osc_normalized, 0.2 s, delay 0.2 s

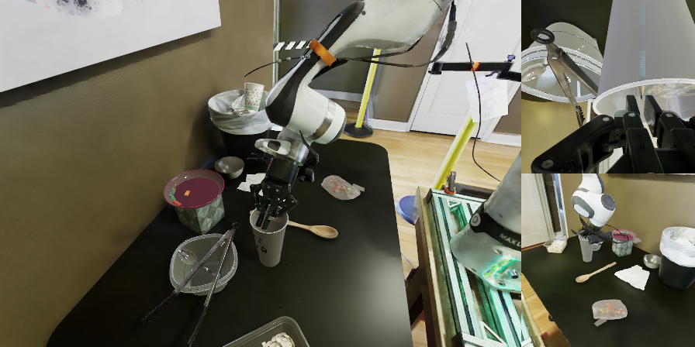R 528 162 168, 12 69 -71, -99 17 -1, 14. Camera 359 558 645, 32 -74 -60, -93 -38 -2

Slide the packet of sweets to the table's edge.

[-0.026, -0.166, 0.156, -0.004, -0.004, -0.001, -0.30]
